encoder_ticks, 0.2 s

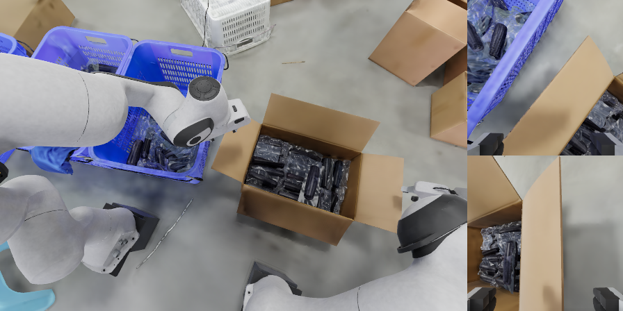R joints -23 41 -23 -98 47 105 -25, 495 -631 289, 10 60 -80, 4 -80 -59, 78. L joints -30 6 0 -142 -1 154 -28, 433 51 361, 10 -6 -99, 68 -73 11, 70. Camera 154 -103 1036, 31 12 -94, 38 -93 0
1791,2517,1791,930,2581,3241,1769,78,1704,2116,2049,438,2039,3800,1733,70

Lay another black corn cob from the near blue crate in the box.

1791,2517,1791,930,2581,3241,1769,78,1726,2095,2065,399,2026,3813,1748,70
